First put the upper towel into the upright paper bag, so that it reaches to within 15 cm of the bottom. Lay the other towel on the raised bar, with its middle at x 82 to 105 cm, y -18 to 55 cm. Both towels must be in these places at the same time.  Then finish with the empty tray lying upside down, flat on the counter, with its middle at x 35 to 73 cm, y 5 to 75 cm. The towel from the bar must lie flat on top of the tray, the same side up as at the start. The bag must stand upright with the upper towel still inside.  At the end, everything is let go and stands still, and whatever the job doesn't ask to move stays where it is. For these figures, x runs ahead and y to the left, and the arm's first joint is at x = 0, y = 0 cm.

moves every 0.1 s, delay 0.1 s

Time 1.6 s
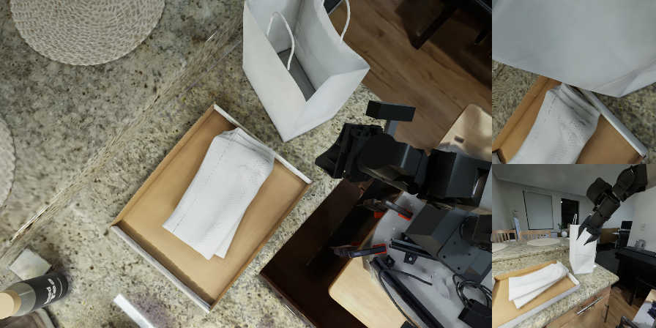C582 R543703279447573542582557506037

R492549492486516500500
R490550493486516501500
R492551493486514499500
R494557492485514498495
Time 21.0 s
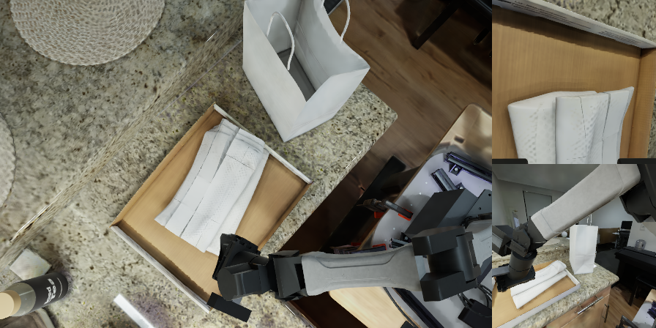C582 R493739239442581512430443543016

R498500496
R499500497
hold
hold
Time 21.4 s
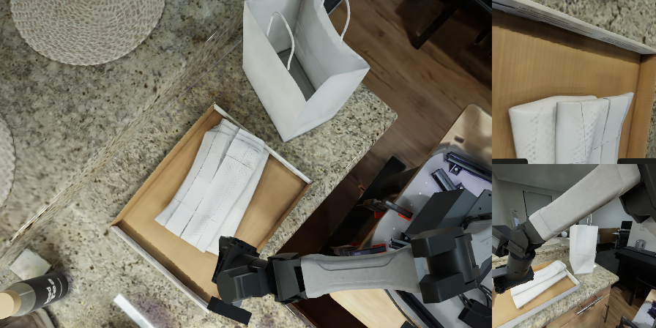C582 R492739237442581511429443540016

hold
hold
R495509502501502498500
R490518503502503497500
R487526504502504497500
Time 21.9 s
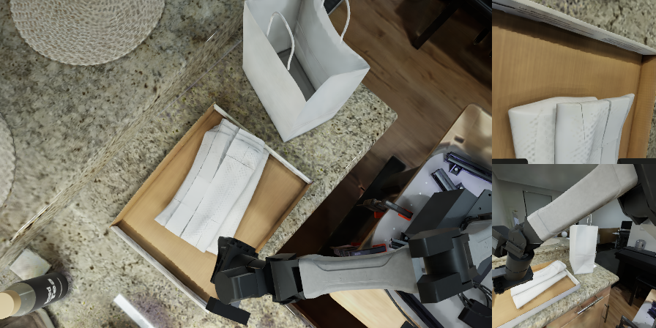C582 R491740237443581512428443540016

R489527506503505496500
R493519506502505497500
R492511506502505500500
R492506506501505501500
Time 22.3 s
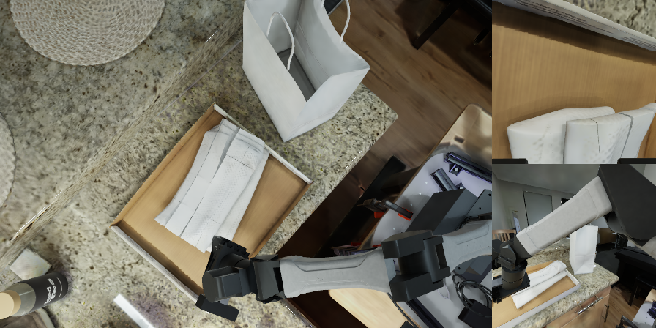C582 R487750238448584515425447540016

R492506506501505501500
R495508506501505500500
R497509507501505499500
R498508507501504499500
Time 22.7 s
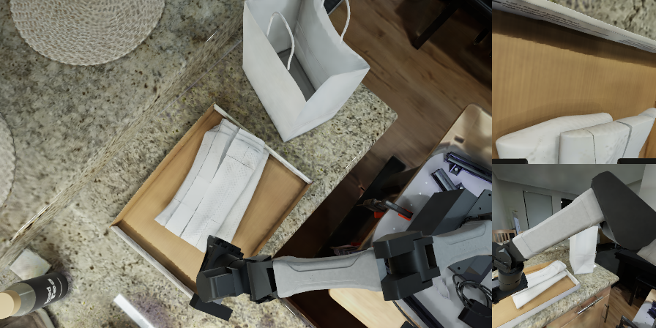C582 R485751238448584516426446540016

R497506507501504500492
R497504507500503501492
R498504506500503501494
R498505506500503501500
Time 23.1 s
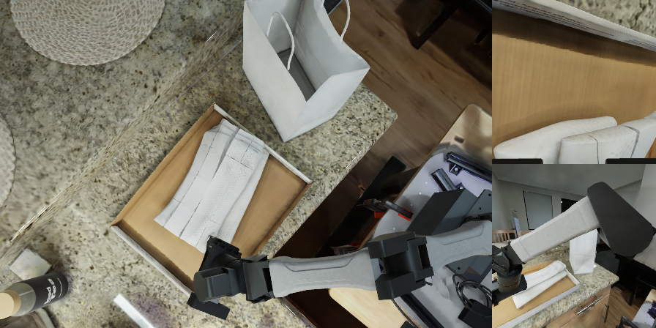C582 R484753238449584517426447540008

R498504505500503501492
R499503505500503501493
R499501505500503501493
R499501505500503501493
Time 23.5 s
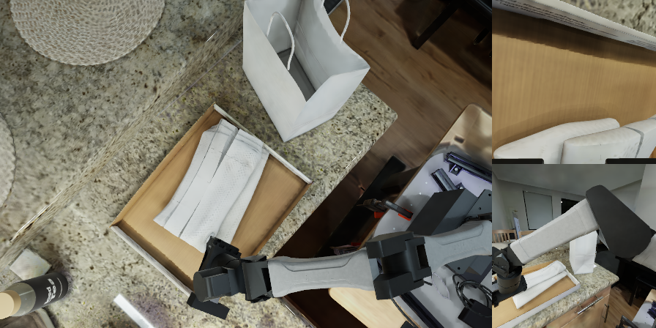C582 R484754238449584517426447540007

R499501505500503501493
R500501505
R500501505
R500501504
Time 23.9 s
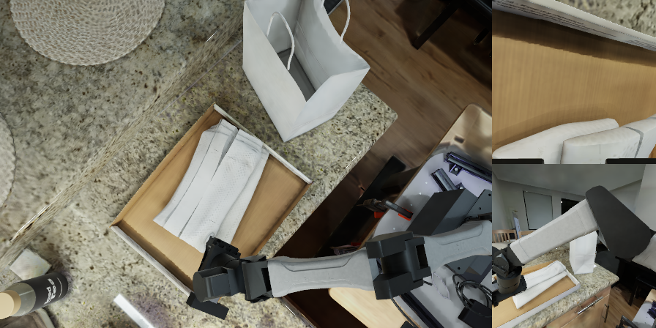C582 R483754238449584517426447541007

R500500504
R499500504
R499500503
R499500503
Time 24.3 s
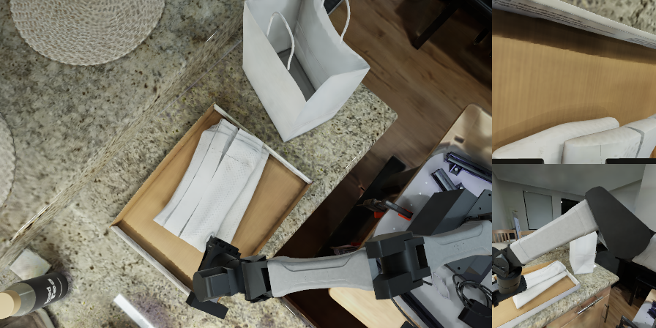C582 R483755238449584518427446542007

R500500502
hold
hold
hold
hold
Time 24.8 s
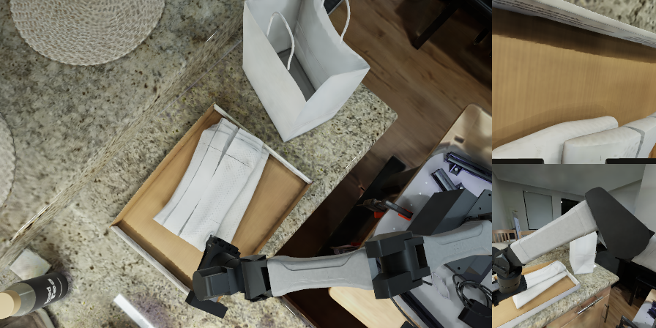C582 R483754238449584518427446542007

hold
hold
hold
hold
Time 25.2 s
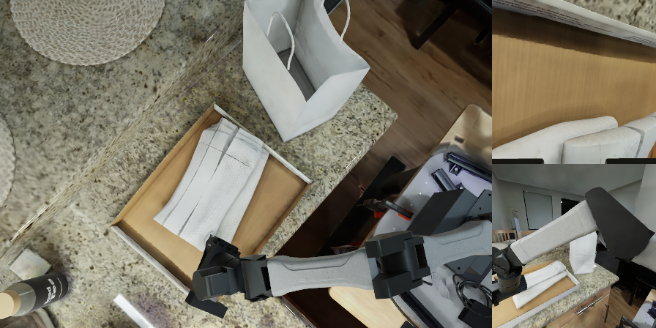C582 R483754238449584518427446542007

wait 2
R501488502496500502493
R502477503492500505493
R505466503488499506493
R505452501485499508493
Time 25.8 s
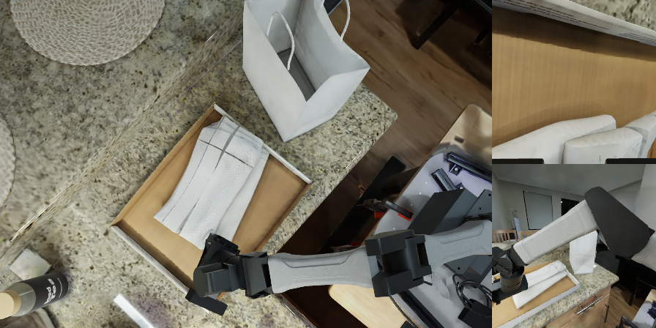C582 R484754241447584516428446545007

R503440500482498511493
R502434499480498513493
R505432499478497513493
R508433499477496513493
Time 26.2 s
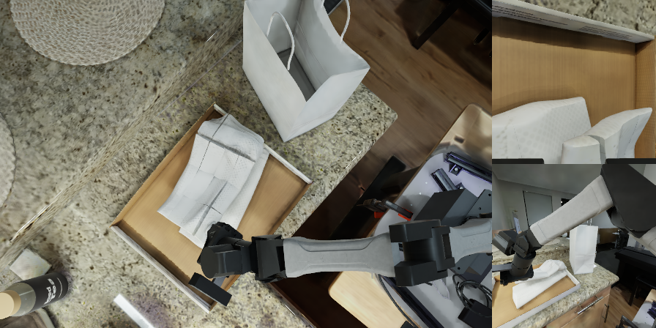C582 R485740246438579505436447555007

R511435501476495513493
R513436501475495514493
R515436503475495515493
R518437503474494515493
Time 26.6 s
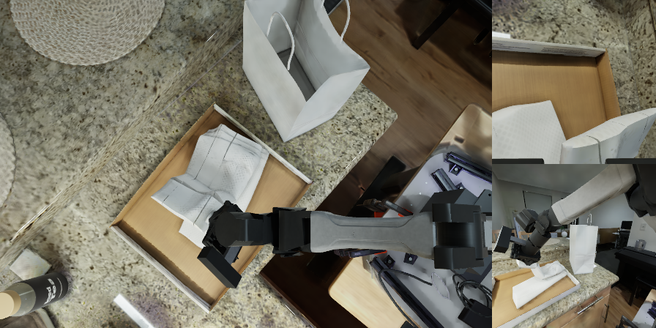C582 R486725251429570492443451566007

R520437505474494515493
R522438506474493515493
R524439506474493515493
R525440505473492515493
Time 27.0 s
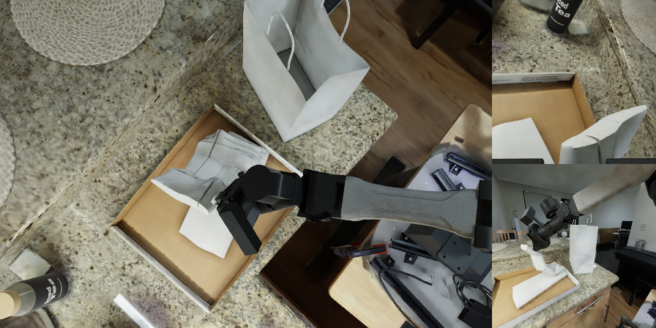C582 R490709261419554479452459578007

R526441504473492514493
R527442503473491514493
R527443497474493514493
R527444490475495513493
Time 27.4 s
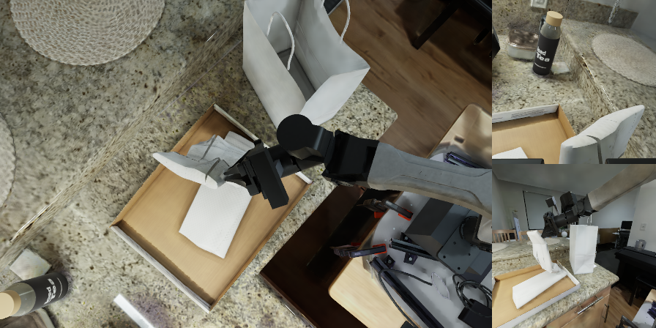C582 R495692272410529469460472588007

R526446478475499510493
R524448470475502509493
R522448466476506508493
R520449467476510507493
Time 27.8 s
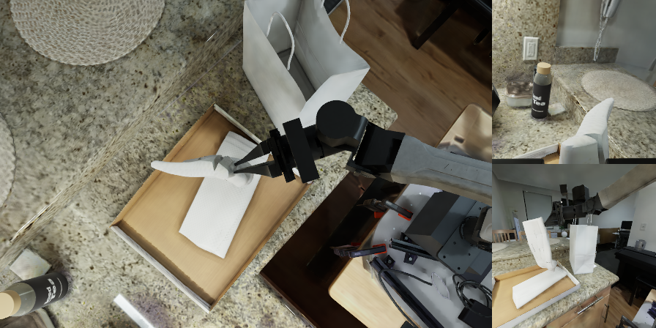C582 R499679271406512468467486593007

R518451467477513507493
R517451468477515507493
R514465478484511505493
R511477488490507503493
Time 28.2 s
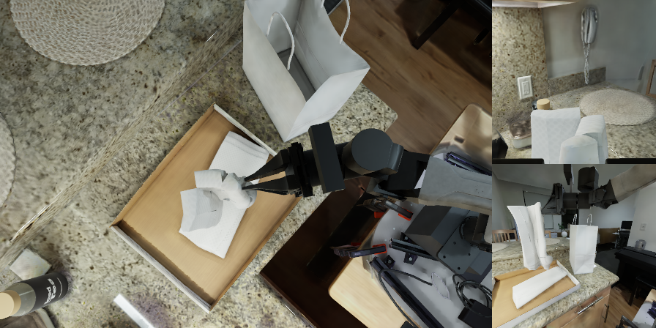C582 R503664261402498481481506598007

R508489494495503502493
R508495494497501501493
R508495492
R508495491
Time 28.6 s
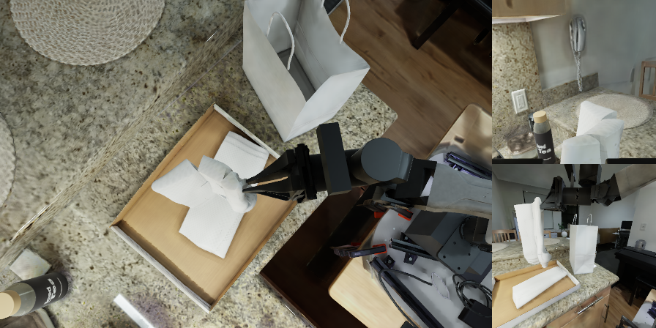C582 R503664262401498485485510598007

R507492492
R506490493
R503493494
R501498496
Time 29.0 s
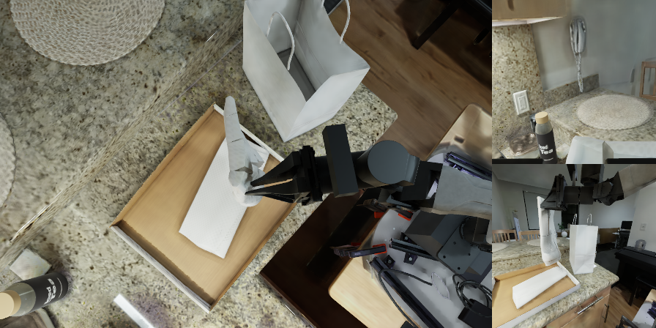C582 R505662261401496485485510598007

R500503498
R500504499
R499502500
hold
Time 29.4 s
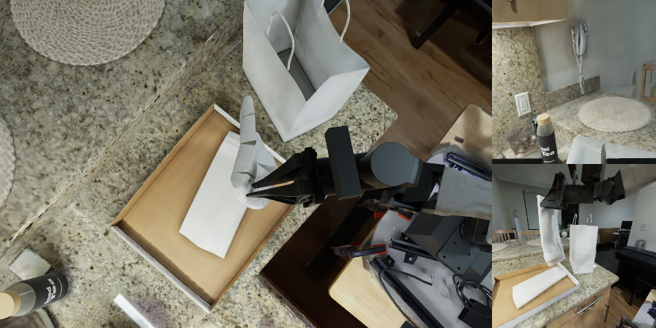C582 R505661261401495485484510598007

hold
hold
hold
hold
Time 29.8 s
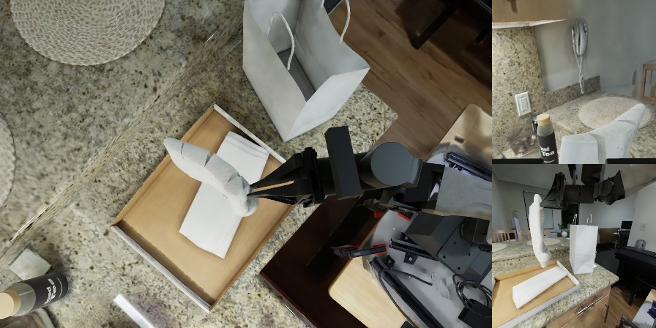C582 R505661261401495485484510598007

hold
hold
hold
hold
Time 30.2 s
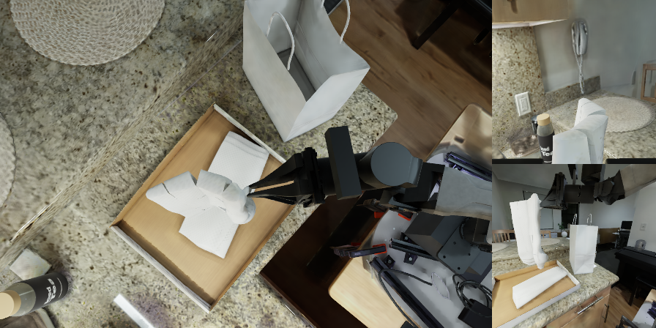C582 R505661261401495485484510598007

hold
hold
hold
hold
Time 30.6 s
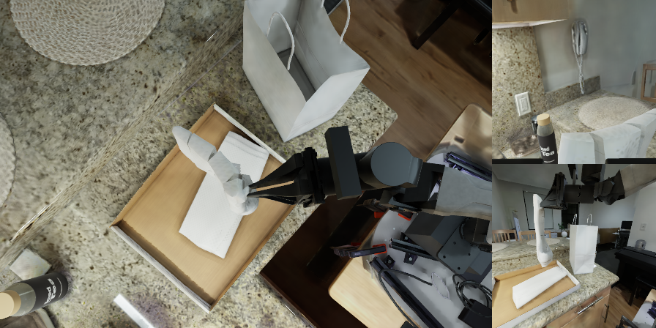C582 R505661261401495485484510598007

hold
hold
hold
hold
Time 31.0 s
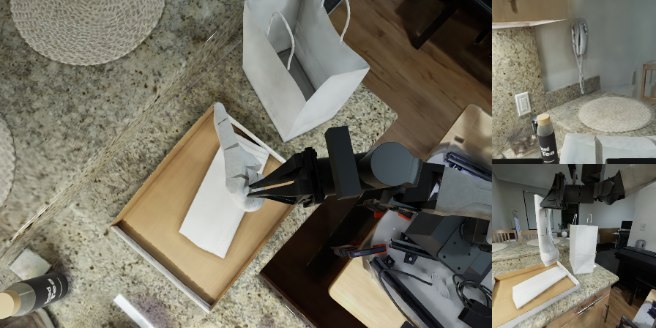C582 R505661261401495485484510598007

hold
hold
hold
hold
